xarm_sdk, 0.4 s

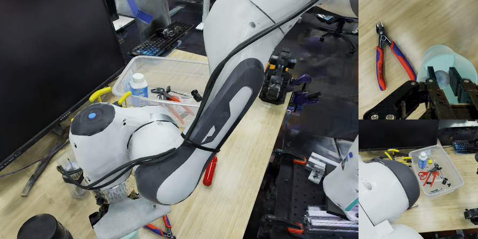R 521 330 73, -2 -1 -100, 66 75 -2, 24. Camera 294 579 690, 26 -70 -67, -94 -35 0
arm.set_servo_cartesian([521.1, 330.1, 73.5, -178.6, -0.3, 138.6])
arm.set_gripper_position(234)

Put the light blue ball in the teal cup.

arm.set_servo_cartesian([525.0, 332.2, 59.0, -179.9, 0.2, 138.5])
arm.set_gripper_position(0)
